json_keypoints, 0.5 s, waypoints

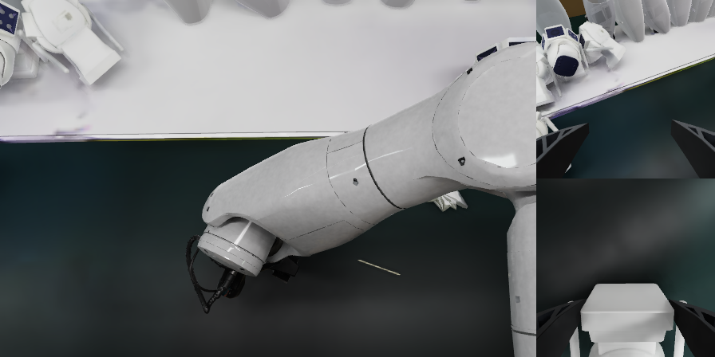R 274 22 40, 1 -1 -100, 46 89 0, 76. L 260 419 205, 76 -29 -58, -39 -92 -5, 90. Camera 144 1 836, 31 0 -95, 0 -100 0
{"right": {"points": [272.1, 23.1, 160.5, 251.5, -20.3, 40.4, 295.9, 65.0, 40.5]}, "left": {"points": [168.6, 453.4, 275.4, 238.6, 368.4, 202.7, 280.9, 469.6, 208.0]}}

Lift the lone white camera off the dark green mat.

{"right": {"points": [291.9, 11.7, 175.7, 262.4, -1.1, 56.9, 293.6, 44.8, 57.1]}}
